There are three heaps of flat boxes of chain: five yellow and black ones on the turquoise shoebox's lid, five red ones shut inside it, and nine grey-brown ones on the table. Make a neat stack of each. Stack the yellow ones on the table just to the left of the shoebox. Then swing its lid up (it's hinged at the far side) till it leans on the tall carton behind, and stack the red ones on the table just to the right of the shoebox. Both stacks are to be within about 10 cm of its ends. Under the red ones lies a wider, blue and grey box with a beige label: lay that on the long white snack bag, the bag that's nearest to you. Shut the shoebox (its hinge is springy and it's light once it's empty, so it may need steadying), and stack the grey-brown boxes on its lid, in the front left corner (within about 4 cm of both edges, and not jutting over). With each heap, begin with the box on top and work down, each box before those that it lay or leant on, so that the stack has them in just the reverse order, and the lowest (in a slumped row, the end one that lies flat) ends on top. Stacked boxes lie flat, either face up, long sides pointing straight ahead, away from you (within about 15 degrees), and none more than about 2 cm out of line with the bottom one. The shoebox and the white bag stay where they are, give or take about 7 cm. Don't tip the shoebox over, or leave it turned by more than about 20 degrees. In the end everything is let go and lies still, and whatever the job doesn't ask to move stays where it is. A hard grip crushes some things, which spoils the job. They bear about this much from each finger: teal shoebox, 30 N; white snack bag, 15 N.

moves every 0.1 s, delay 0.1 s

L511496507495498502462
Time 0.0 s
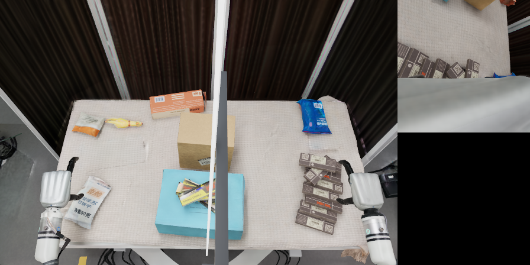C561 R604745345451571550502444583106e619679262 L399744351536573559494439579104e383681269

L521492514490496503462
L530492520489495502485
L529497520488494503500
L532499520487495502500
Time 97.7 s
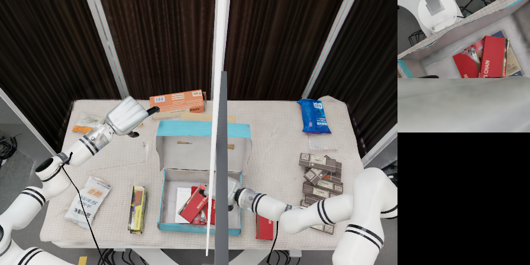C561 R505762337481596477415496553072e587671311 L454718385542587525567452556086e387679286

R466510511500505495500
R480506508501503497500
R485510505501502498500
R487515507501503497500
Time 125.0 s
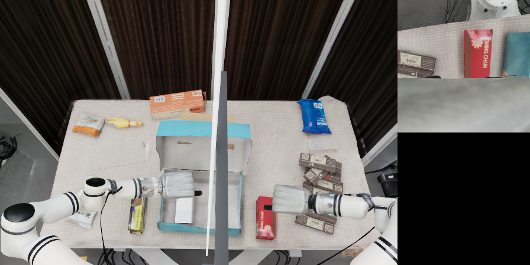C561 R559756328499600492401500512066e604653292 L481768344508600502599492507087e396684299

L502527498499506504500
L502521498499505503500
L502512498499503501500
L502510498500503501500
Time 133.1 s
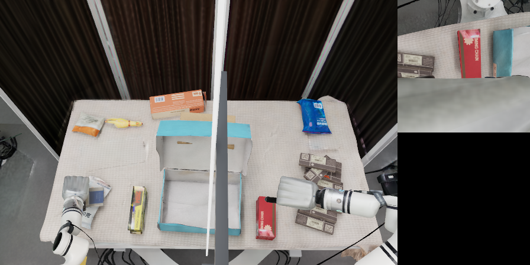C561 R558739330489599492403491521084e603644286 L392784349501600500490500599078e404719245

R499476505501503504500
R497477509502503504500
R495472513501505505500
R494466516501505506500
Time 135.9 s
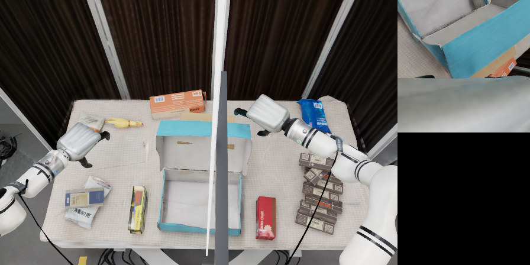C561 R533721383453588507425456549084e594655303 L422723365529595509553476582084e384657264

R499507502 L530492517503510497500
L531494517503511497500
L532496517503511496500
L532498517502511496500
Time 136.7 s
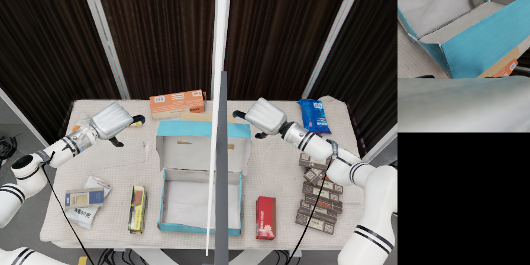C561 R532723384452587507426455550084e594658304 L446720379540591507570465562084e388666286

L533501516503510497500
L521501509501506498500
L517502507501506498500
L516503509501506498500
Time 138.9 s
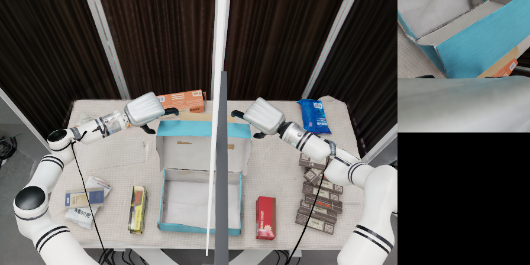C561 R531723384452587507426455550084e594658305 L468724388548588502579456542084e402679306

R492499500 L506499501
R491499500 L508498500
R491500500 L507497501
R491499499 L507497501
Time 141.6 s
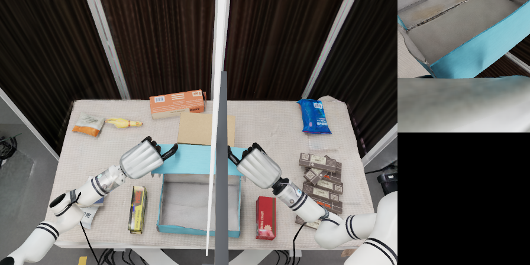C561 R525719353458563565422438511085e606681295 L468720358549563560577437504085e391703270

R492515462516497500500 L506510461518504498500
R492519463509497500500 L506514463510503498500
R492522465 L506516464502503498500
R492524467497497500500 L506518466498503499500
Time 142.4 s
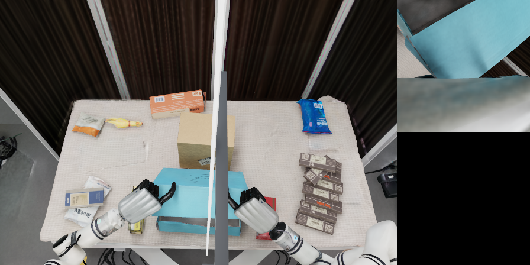C561 R524734332458557570423437505085e606701285 L466735337549558565577436498085e395711254

R493531480490497501500 L506527479491503499500
R494532483490498500500 L507528482491503498500
R494532485490498501500 L507529484491503498500
R495533489490498501500 L507529487491503499500e503505506
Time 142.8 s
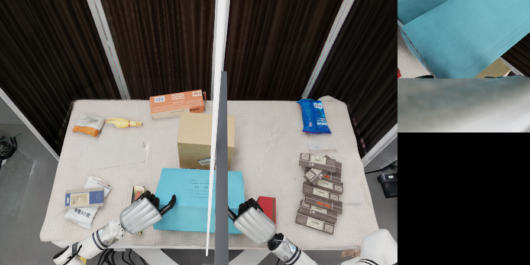C561 R524748326457567560423438514085e605707282 L466749331549567556577437507085e397712252

R495532491491498501500 L508528490491503499500e503506509
R495519494495499501500 L508516494495502498500
R495516496496499501500 L507513496496502498500
R495517497495498501500 L507514497495502498500
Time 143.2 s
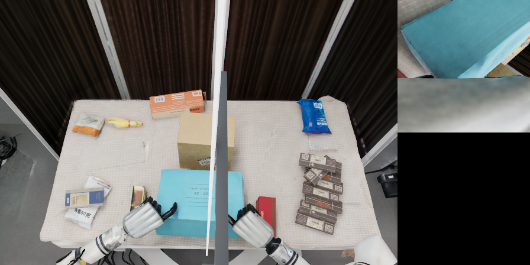C561 R524758325457572554423439520085e602712280 L466759329549572549578439513085e398715254

R495518497495498501500 L507515497495502498500
R495514497496499501500 L507510497497502498500
R495510497497499501500 L507507498497502499500
R495508497497498501500 L507505498497502498500
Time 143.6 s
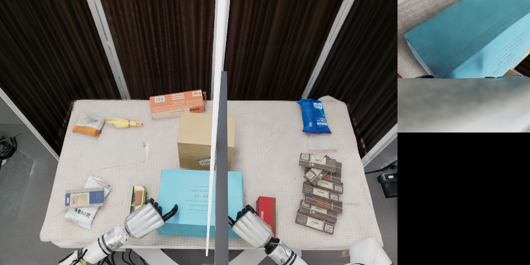C561 R524764325456575550424440524085e601714279 L466765330549575545578440516085e400717257

R494508497497498501500 L507505498498502498500
R494507498498498501500 L507504498499502498500
R494504497 L507501498
R494503497499498501500 L507500498499502498500
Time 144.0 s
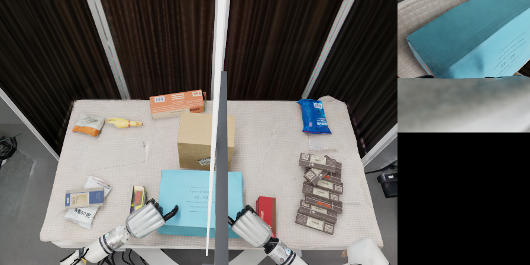C561 R524767326456576548424440525085e600715279 L466768330548576543578440518085e401718258

R494504497 L506502498
R494504497498498501500 L506502498
R494503497 L507501498
R494503496 L507501498
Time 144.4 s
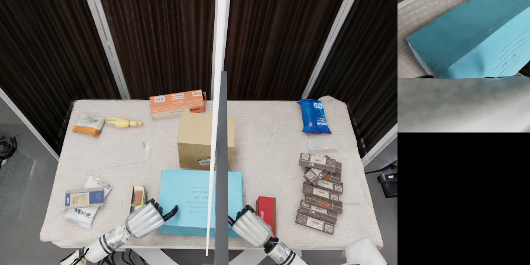C561 R524768326455576547424440526085e599716279 L466768330550576543577439518085e402719259

R494503496 L507501498
R494503496 L507501498
R494502496 L507501498
R494502496 L506501498
R494502496 L506501498
R494502496 L507500498
R500502496 L501500498
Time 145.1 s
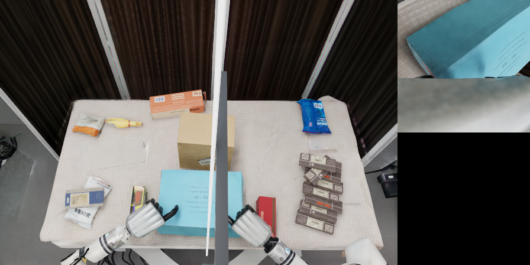C561 R524768326455576547424440526085e599716279 L466769330550576543577439518085e402719260

R506502495 L495500498
R511496495 L490495498
R515488499 L486489500
R517478503498504500485 L481475502500498500500
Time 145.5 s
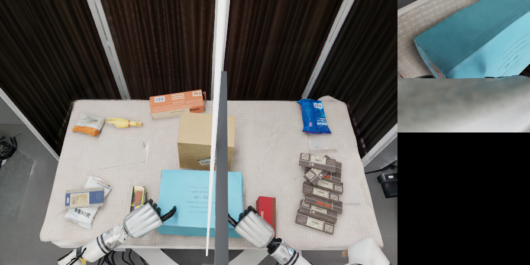C561 R527767325455577545424440525085e602712279 L463767330551576541577439517085e399716259

R519471505496508499485 L477464502500496500500
R525481513494512499493 L473466503500494501500
R529493519492513499500 L472473502499494501500
R530499522492514498500 L469479503499493500500
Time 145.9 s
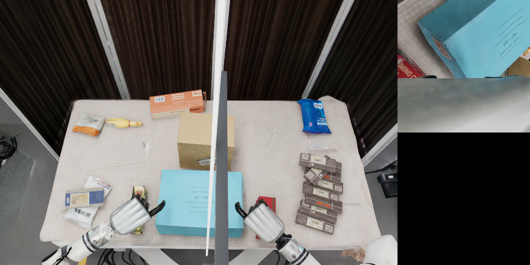C561 R536760329462581545428443541074e608704278 L454754330549576544576439521085e393708253

R529498522492514498500 L467482504500493500500
R529499522492514498500 L466486504500493500500
R529499522492513499500 L465488505501494500500
R529499522492513499500 L463492506500494500500
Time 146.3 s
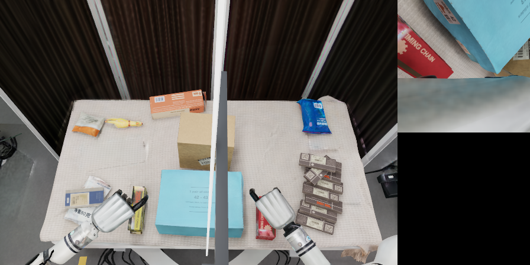C561 R548760338472586541437451560074e611698278 L441748332544576548574439528085e390702249

R529498522492514498500 L463493506500494500500
R528498522492514498500 L464493506501493500500
R527498522492513499500 L464493506501493500500
R527499522492513499500 L464494506500494500500
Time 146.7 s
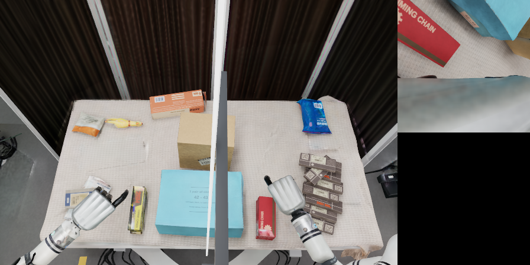C561 R558760345480591536449459575074e613692278 L429746334541576551572439534085e389701249

R528499523492513499500 L464494506500494500500
R527499523492513499500 L469494506501495500500
R527499523493513498500 L473494505501495500500
R526500523493513499500 L485496504
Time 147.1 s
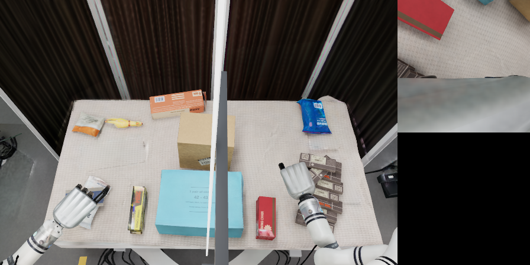C561 R572760355489596527466471589074e613685283 L414744336536576554569439540085e389700251

R526500523492513499500 L495498502
R527500523492513498500
R527501524493513498500
R527503523493513498500
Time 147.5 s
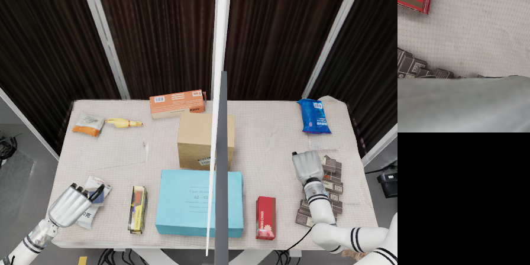C561 R583762364494598517484482597074e610679289 L413744336535576555568439540085e389700251

R526503523493513499500
R526504523492513499500
R526505524492513498500
R514502516496508499500
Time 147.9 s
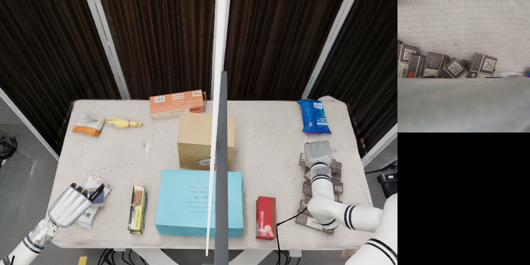C561 R595765372499600506504494600074e605676296 L413744337535576555568439540085e389700251

R509505512497506500500
R512510511495507500500
R514509513495508499500
R507505509497505499500
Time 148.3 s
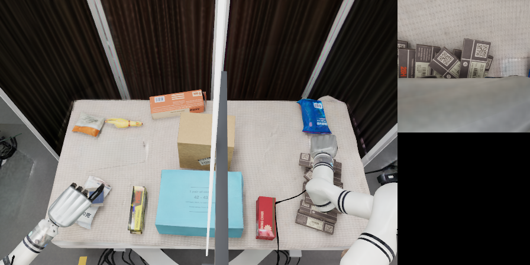C561 R600767377499600500514500599074e601675301 L413744337535576555568439540085e389700251

R503507505498503499500
R503509503498503499500
R503509503497504500500
R502507503498503500500
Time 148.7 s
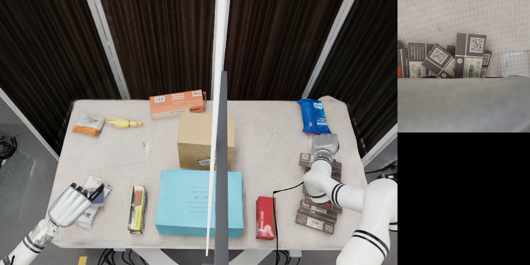C561 R602770378500600498519502598074e598677304 L413744337535576555568439540085e389700251

R502506504498502499500
R502507502498502499500
R501506503498503500500
R501505502
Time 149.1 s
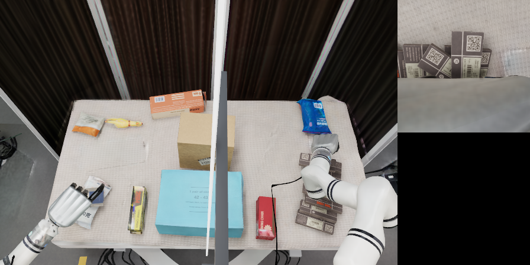C561 R603773379500600494524505597074e595679306 L413744337535576555568439540085e389700251

R500502502
hold
hold
hold
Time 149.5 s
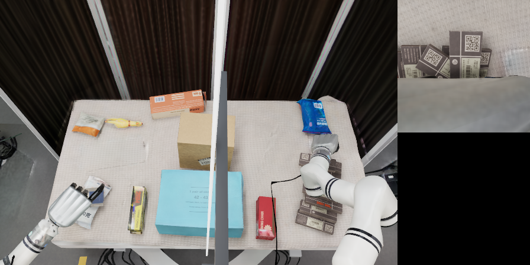C561 R603774379499600494524506597074e594681307 L413744337535576555568439540085e389700251

R500508500
R500517500
R499523498
R500523497
R500514498500500500460
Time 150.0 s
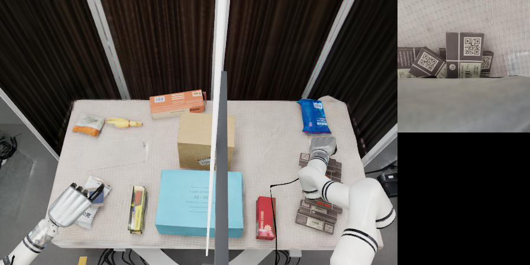C561 R603780380500600494524506597074e593684307 L413744337535576555568439540085e389700251

R500505499500500500460
R500500500500501499481
R501499500500501499485
R501499500500500500485
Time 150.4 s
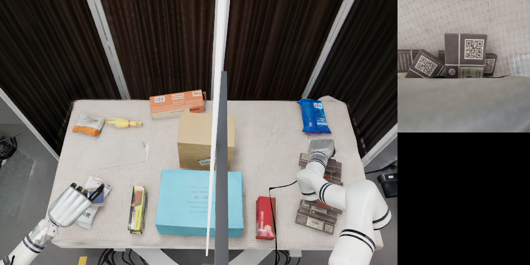C561 R603783379500600494525506597048e593687307 L413744337535576555568439540085e389700251

R501499500500500500485
R501481500500498500490
R500464500500496500490
R494458501502492500490
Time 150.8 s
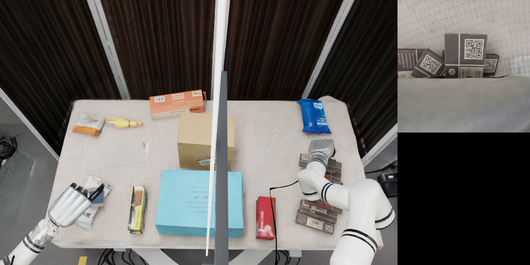C561 R603777378500600493522507597048e595682306 L413744337535576555568439540085e389700251

R485464498501488500490
R475477493500487500490
R471483492501487500490
R466489490501487501490
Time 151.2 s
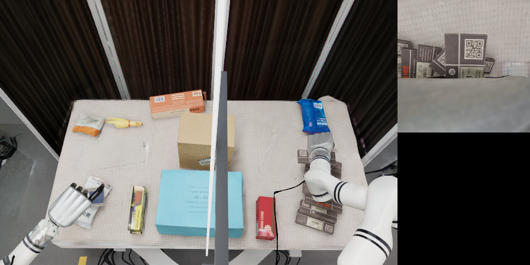C561 R593767376501600494504506600048e599672303 L413744337535576555568439540085e389700251

R468490490501488500490
R468492490501488500490
R466492491501487500490
R465493491501487501490
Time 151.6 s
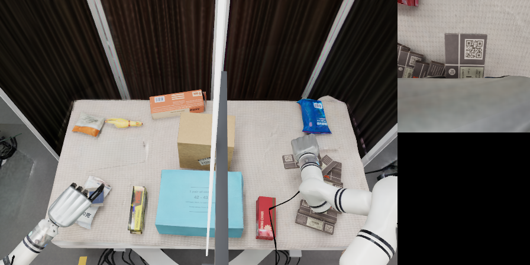C561 R582764372501600495489505599048e599669302 L413744337535576555568439540085e389700251

R466494491501488500490
R465495490500488500490
R464495490500487500490
R464496490501486501490
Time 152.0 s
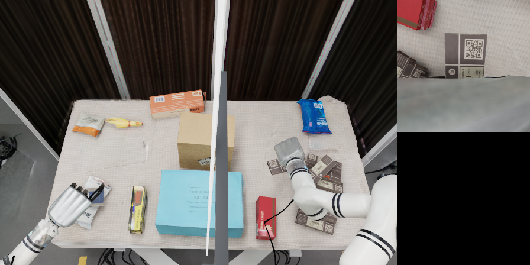C561 R566762368501600495469505595048e599668303 L413744337535576555568439540085e389700251

R465497490501487500490
R465498488500487500490
R463498489500487501490
R475498493500491501490
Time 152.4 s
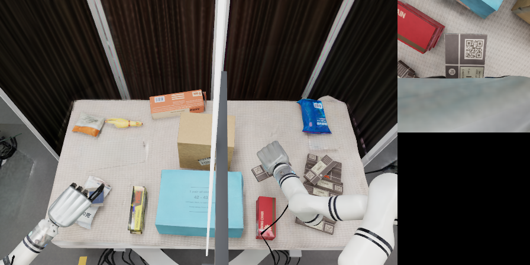C561 R552761364501600496453504588048e597668304 L413744337535576555568439540085e389700251

R475499492500491500490
R470498491501489500490
R462498489501487501490
R463499489500487500490
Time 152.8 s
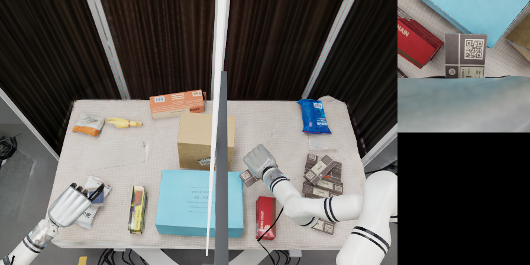C561 R541760360501600497441503581048e595669306 L413744337535576555568439540085e389700251

R463499489500486500490
R473499492500490500490
R474500491500491500490
R469499490500489501490
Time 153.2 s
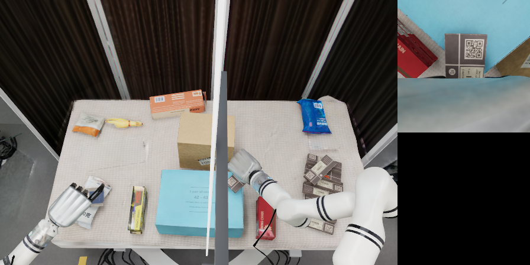C561 R530760357502600497430503571048e591669309 L413744337535576555568439540085e389700251

R463499488500486501490
R463499489501487501490
R463499490501487500490
R463499489500487500490
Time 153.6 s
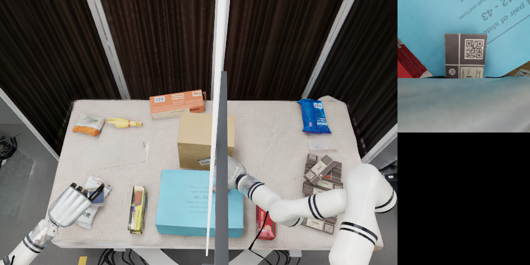C561 R515760353501600498418502558048e587670312 L413744337535576555568439540085e389700251

R463499489501487501490
R463499489501486501490
R463499488500486500490
R463499489500487500490
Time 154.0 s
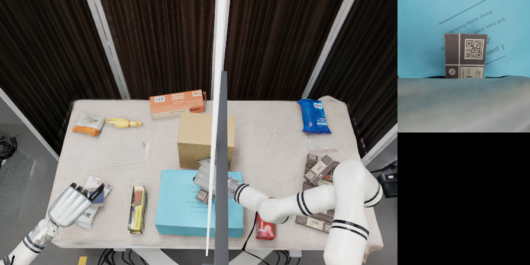C561 R503760349501600498410502544048e581671315 L413744337535576555568439540085e389700251

R462499489500487501490
R462499489501487501490
R463499489501487501490
R463500488500487501490
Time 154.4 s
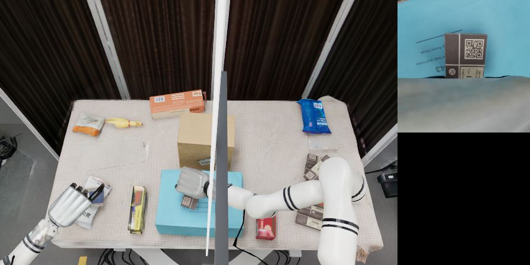C561 R489760345501600499404501527048e574672317 L413744337535576555568439540085e389700251

R465500489500487501490
R469500490500489501490
R476500492500492500490
R483504494500493500490
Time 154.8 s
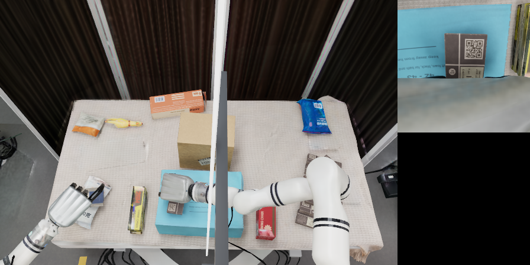C561 R475761341501600499401501510048e568676319 L413744337535576555568439540086e389700251

R487507496501494501490
R491509496500496501490
R494506497
R496505499
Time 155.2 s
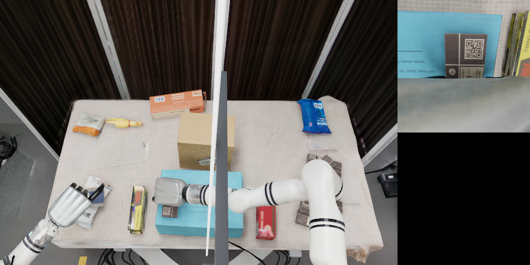C561 R472764340500600500400500504048e566680319 L413744337535576555568439540086e389700251

R498506500
R499507500
R500507500
R499507500
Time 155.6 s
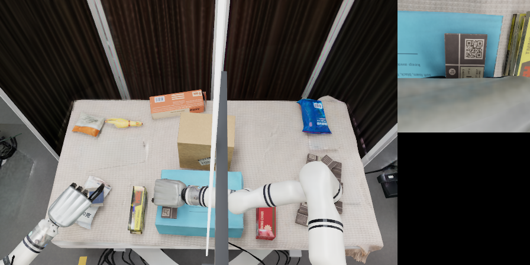C561 R471767340500600500400500504048e566683319 L413744337535576555568439540086e389700251

R499504500
hold
hold
hold
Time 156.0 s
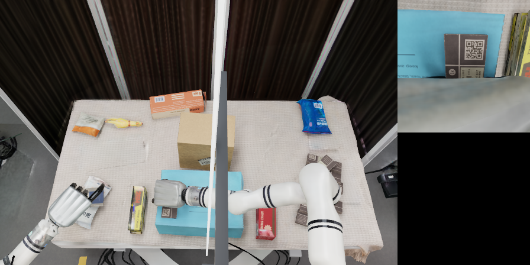C561 R471768340500600500400500504048e566684318 L413744337535576555568439540086e389700251

hold
R500500500500499500523
R500500500500499500523
R500500500500500500514
R500500500500500500505
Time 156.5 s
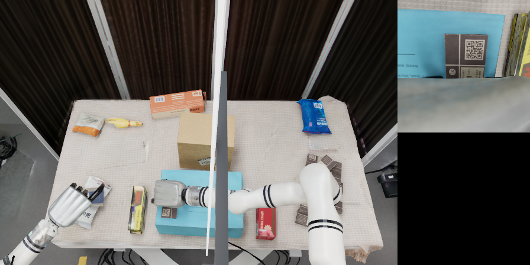C561 R471768340500600500400500504059e567685318 L413744337535576555568439540086e389700251

hold
hold
hold
R502487500500501500510
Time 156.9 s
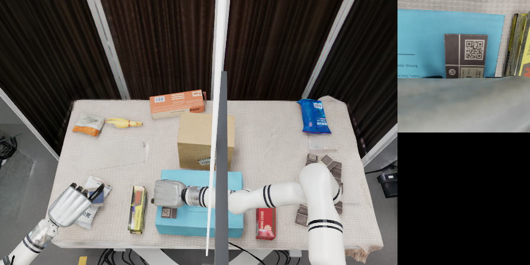C561 R471767340500600500400500504060e567682319 L413744337535576555568439540086e389700251

R504473500500502499510
R517477501502504499507
R529489499502505499500
R537499497501506499500
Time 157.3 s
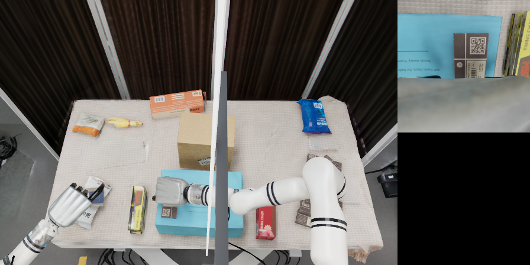C561 R477760338501600500400501508066e569674318 L413744337535576555568439540086e389700251

R537499499502507500500
R538500498501507500500
R537500497501507499500
R537500498502507499500
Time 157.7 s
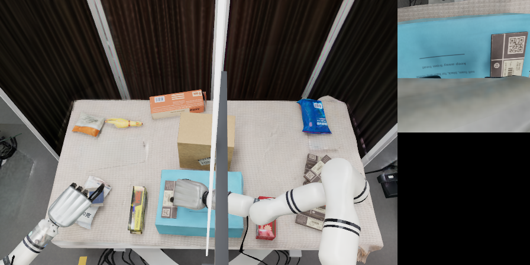C561 R489760337501600502401501515066e578672316 L413744337535576555568439540086e389700251

R537500498501507499500
R538500498501507499500
R537499499502507499500
R537500498501507500500
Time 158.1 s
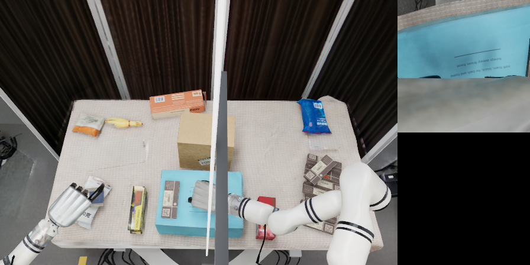C561 R505760335503600504403502525066e588671311 L413744337535576555568439540086e389700251

R537500500501507500500
R538500501501507499500
R538500502501507499500
R538500503501507499500
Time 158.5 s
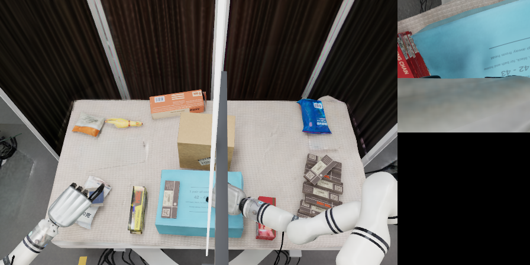C561 R520760335504600505406502534066e598670303 L413744337535576555568439540086e389700251

R538501504502507499500
R537501505501506499500
R537501506501506499500
R538500509502506499500
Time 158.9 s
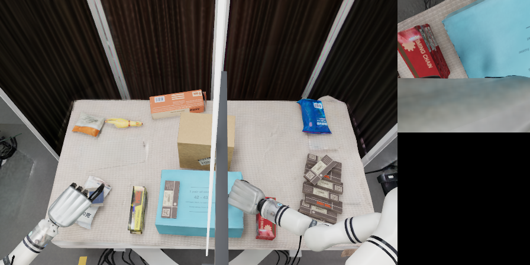C561 R532760336504600506409502541066e606668295 L413744337535576555568439540086e389700251

R537500509501506499500
R537500512502505498500
R536500513502505498500
R536500514501505499500
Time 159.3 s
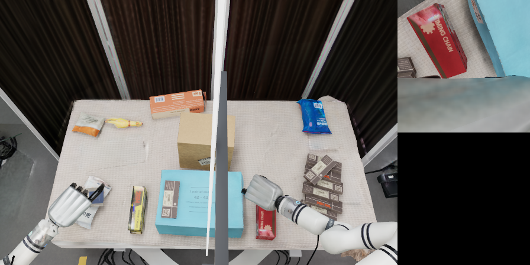C561 R548760340506600507413502549066e611665287 L413744337535576555568439540086e389700251

R535500515501505499500
R535500517502504498500
R534500517502504498500
R534499519502504498500
